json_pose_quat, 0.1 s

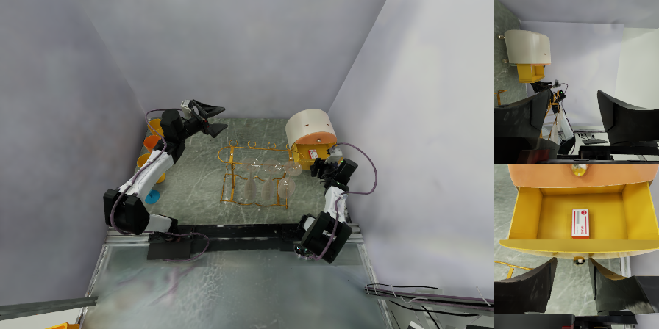R 291 -393 143, 89 9 -44, 8 -100 -4, 56. L 359 65 405, 63 -78 4, 1 6 100, 84. Camera -193 1 961, 52 -4 -85, -2 -100 4
{"right": {"position": [0.291, -0.393, 0.143], "rotation": [0.038, -0.849, -0.024, -0.527], "gripper": 0.056}, "left": {"position": [0.359, 0.065, 0.405], "rotation": [0.684, 0.648, 0.245, 0.227], "gripper": 0.084}}

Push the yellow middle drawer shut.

{"right": {"position": [0.341, -0.400, 0.157], "rotation": [0.018, -0.829, -0.021, -0.559]}, "left": {"position": [0.358, 0.065, 0.406], "gripper": 0.085}}
